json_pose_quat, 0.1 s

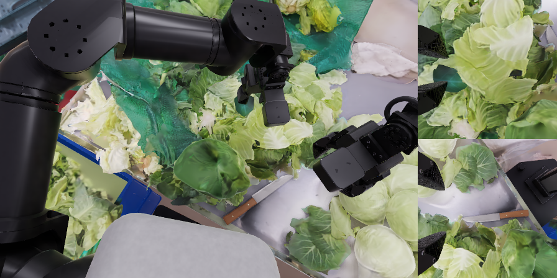R 379 -176 252, -7 5 -100, 59 81 0, 66. L 527 37 143, 8 4 -100, -52 85 0, 36. Camera 162 -2 813, 30 14 -94, 43 -90 0
{"right": {"position": [0.379, -0.176, 0.252], "rotation": [0.041, -0.307, -0.951, -0.014], "gripper": 0.066}, "left": {"position": [0.527, 0.037, 0.143], "rotation": [0.044, -0.272, 0.961, 0.011], "gripper": 0.036}}

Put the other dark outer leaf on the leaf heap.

{"right": {"position": [0.379, -0.177, 0.252]}, "left": {"position": [0.528, 0.037, 0.143], "gripper": 0.037}}
